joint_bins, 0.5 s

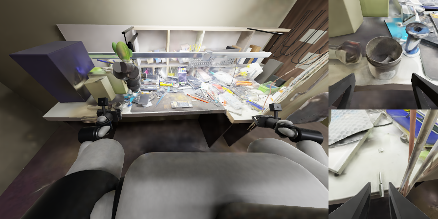R joints 33 50 52 -112 46 39 -24, 443 -552 23, 83 -7 -55, -9 -100 0, 23. L joints 36 29 39 -146 39 45 -3, 461 370 54, 91 9 -41, 11 -99 1, 73. Torso joints 697. Base. Camera 63 58 489, 69 -1 -72, 0 -100 2

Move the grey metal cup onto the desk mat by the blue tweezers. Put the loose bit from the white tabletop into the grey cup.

125 129 124 132 127 125 128 66 128 128 126 129 126 126 129 208 128 128 128 128
